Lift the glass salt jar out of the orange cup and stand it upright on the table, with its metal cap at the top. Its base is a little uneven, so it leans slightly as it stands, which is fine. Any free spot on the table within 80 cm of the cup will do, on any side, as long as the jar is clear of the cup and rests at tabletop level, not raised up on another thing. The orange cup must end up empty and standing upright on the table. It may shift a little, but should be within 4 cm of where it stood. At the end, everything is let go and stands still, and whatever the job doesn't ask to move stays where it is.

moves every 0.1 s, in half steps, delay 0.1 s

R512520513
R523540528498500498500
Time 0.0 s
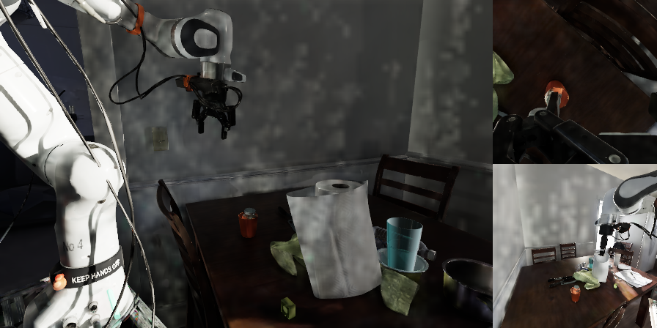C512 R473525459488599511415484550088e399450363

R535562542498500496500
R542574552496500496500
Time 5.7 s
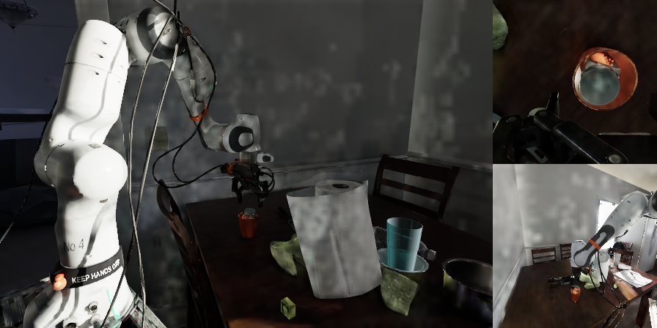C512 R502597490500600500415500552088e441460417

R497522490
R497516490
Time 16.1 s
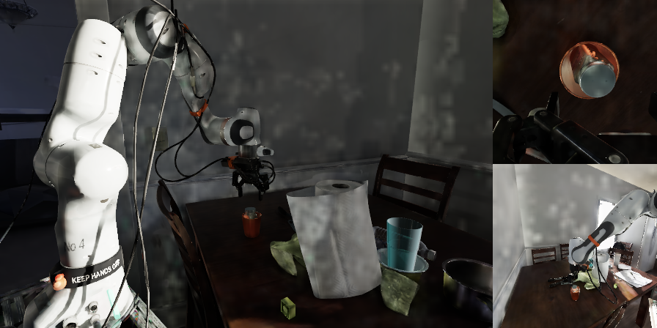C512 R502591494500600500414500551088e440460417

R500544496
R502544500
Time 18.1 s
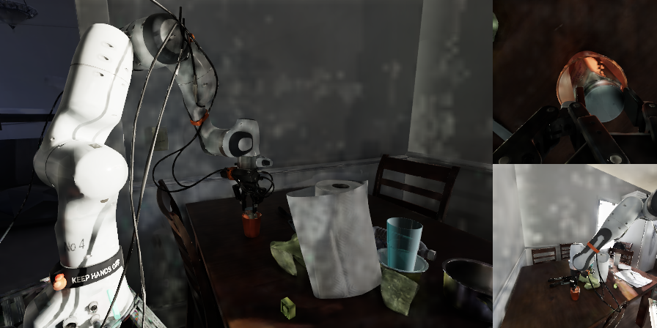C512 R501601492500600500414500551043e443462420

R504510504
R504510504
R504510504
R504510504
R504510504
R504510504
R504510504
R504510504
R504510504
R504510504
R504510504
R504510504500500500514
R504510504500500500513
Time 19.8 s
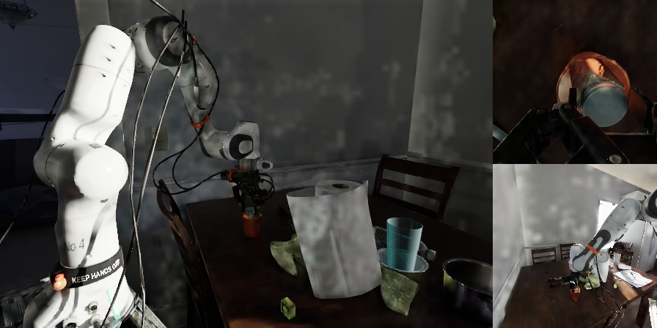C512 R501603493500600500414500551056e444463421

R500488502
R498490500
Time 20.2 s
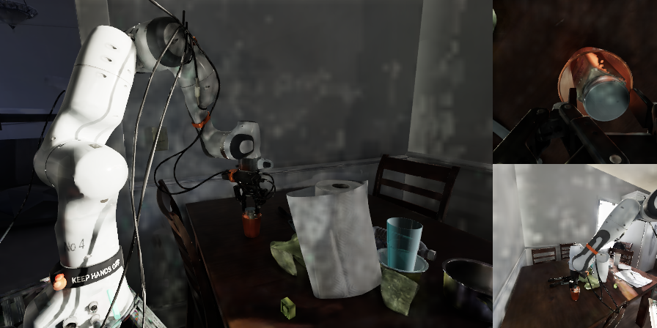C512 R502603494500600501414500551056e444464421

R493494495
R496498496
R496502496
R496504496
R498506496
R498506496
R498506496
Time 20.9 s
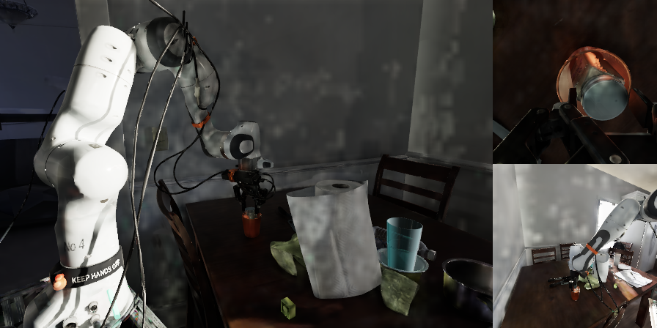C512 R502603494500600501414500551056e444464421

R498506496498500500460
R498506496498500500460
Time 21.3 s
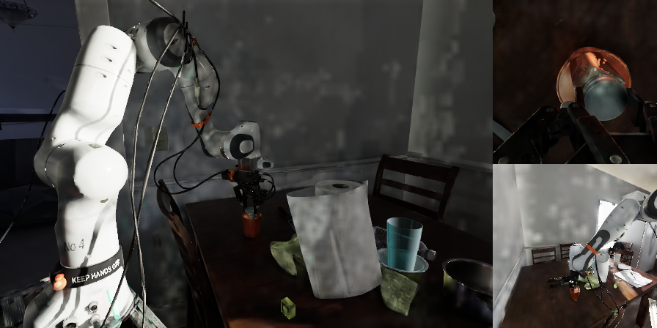C512 R502603494500600501414500551044e444464421

R498506496498500500460
R498506496498500500460
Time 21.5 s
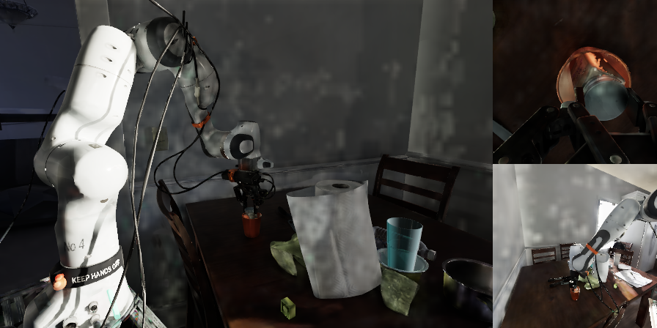C512 R502603494500600501414500551044e444464421

R498506496
R498506496
R498506496
R498506496
R498506496
R498506498
R498506498
R498506498
R498504498
R498504498
R498504498
R498504498
R498500498
R498494498
R498476498
R498460498
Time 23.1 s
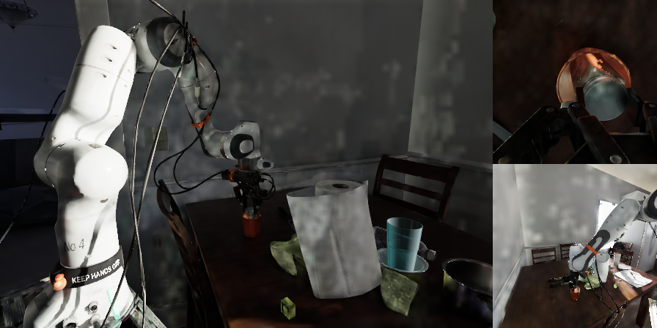C512 R502603494500600500414500550044e444464421

R500432498
R502404502
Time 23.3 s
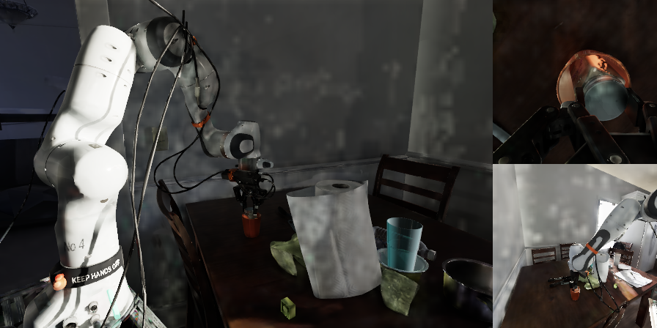C512 R501602493499600499414500550044e444463421

R505368507
R507342509
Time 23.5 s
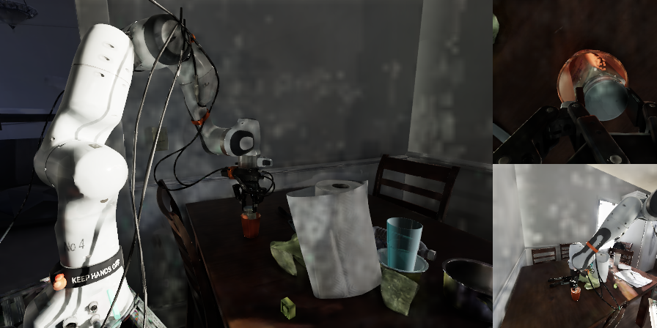C512 R501599492498600498414499550044e442462420

R507344495506502495490
R508354479506502495490
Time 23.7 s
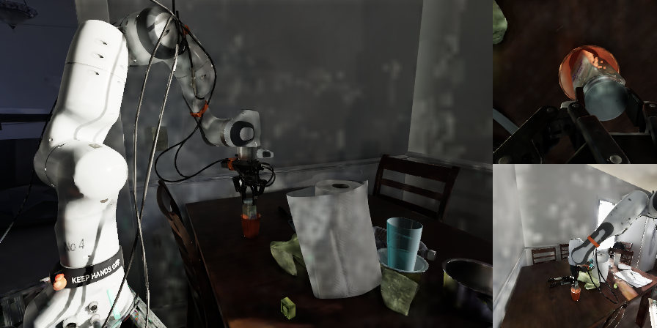C512 R501590493498600498413499550044e440459416

R507394471504502496490
R507430469
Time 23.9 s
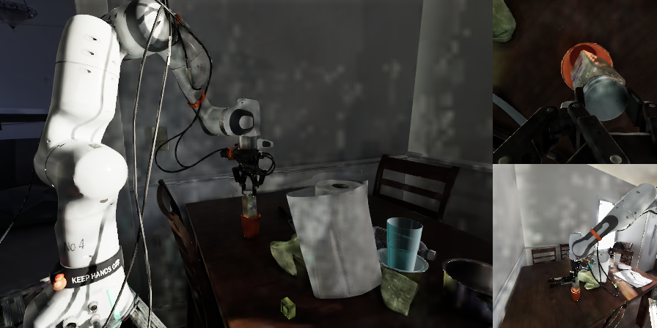C512 R501581492498600498414499550044e437456412

R505458469
R503470473
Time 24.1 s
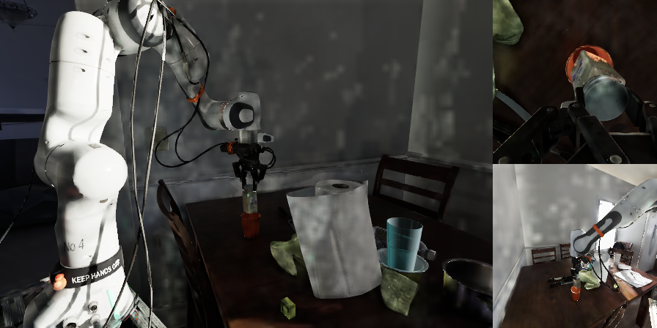C512 R502578490499600498414500551044e436455410

R503472475
R506468479506498497490
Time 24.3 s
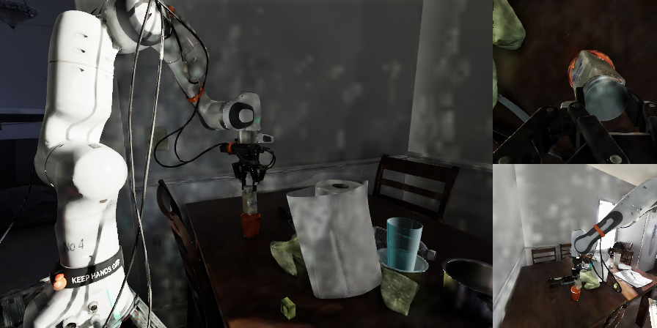C512 R501578488498600497414500551044e435454409

R506464485507498495490
R507464491507498495490
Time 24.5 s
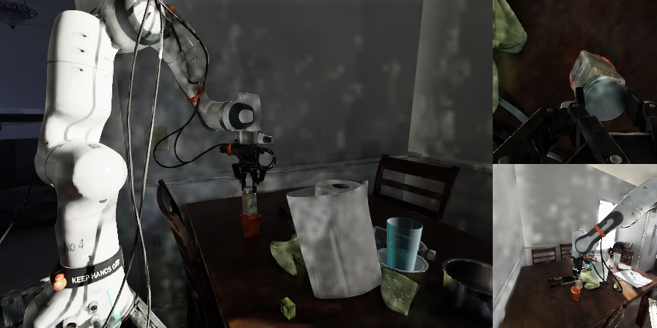C512 R501578487498600497414500551044e435454409

R506464497507498495490
R506466499507498495490
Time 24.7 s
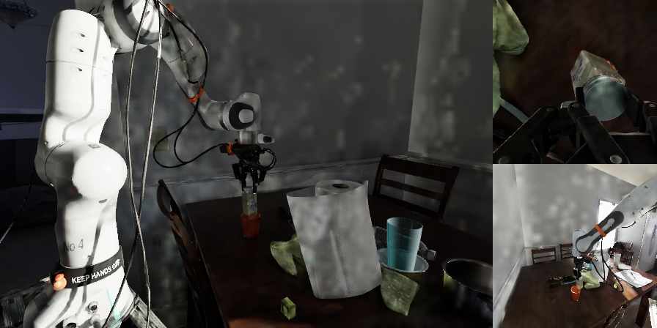C512 R501578486498600497414500551044e435454408

R506466501507500495490
R506466501507500495490
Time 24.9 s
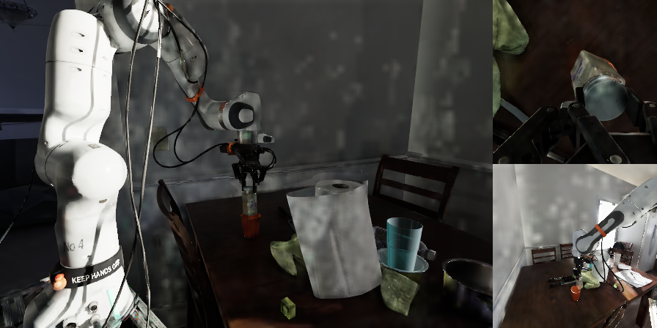C512 R501578486498600497414500551044e435454408

R504470500507500495490
R502478500506500497490
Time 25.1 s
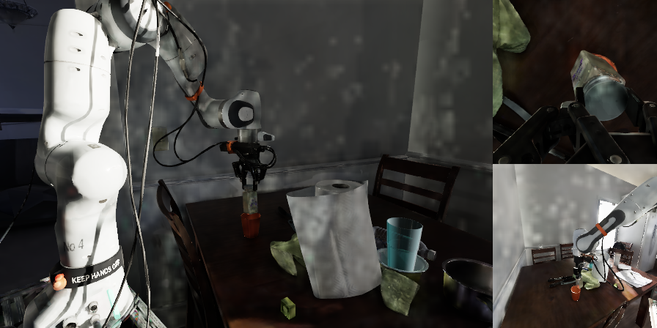C512 R502576486499600498414500551044e434453407

R500490500
hold
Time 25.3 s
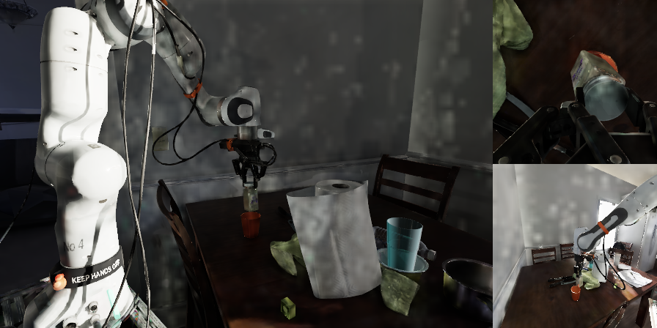C512 R502574486500600499414500551044e433453405

R498506504
R499508506
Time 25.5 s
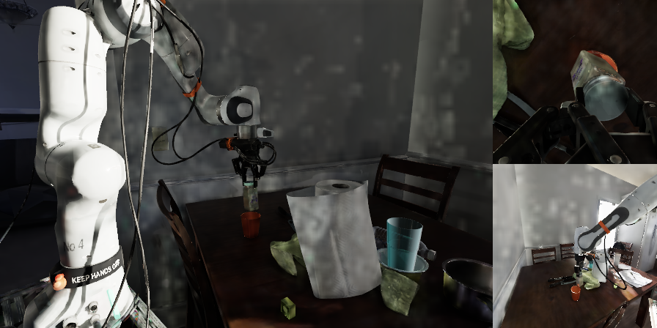C512 R502573485500600500414500551044e432452405

R501506506
R501504508
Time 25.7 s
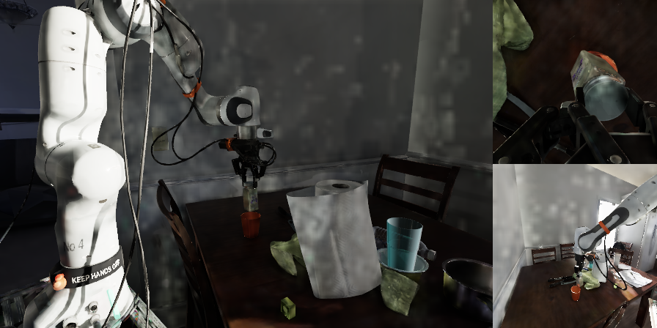C512 R502573485500600500414500551044e432452405

R501504508
R503504506
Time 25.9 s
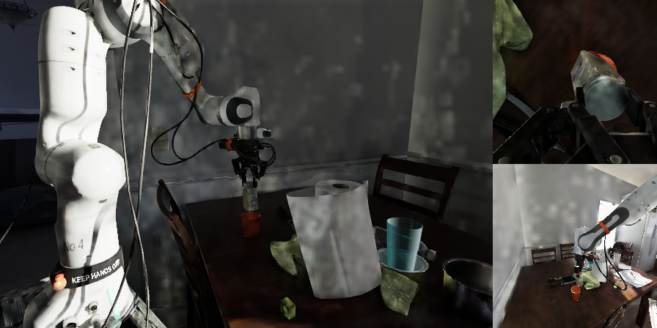C512 R502573485500600500414500551044e432452405

R503504506
R503504506
R503502506
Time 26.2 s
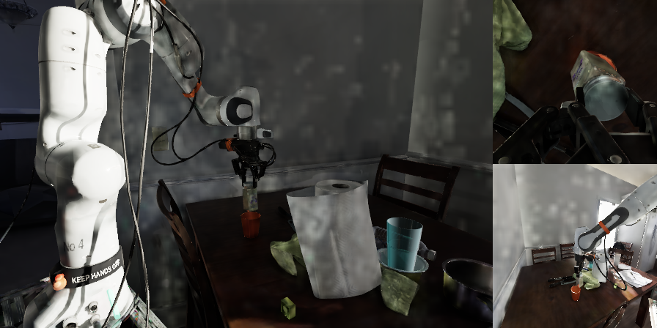C512 R502573485500600500414500551044e432452405

R503502506
R505500506
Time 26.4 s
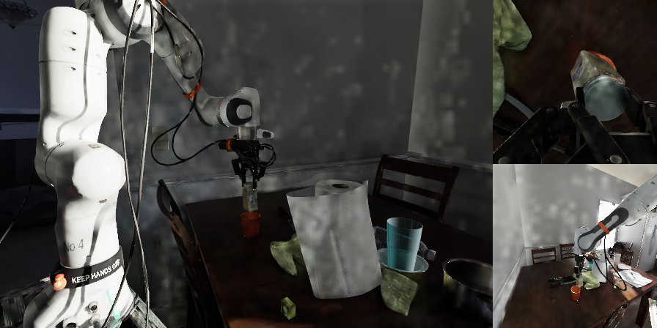C512 R501574485500600500414500551044e432452405

R504498504
R504498502
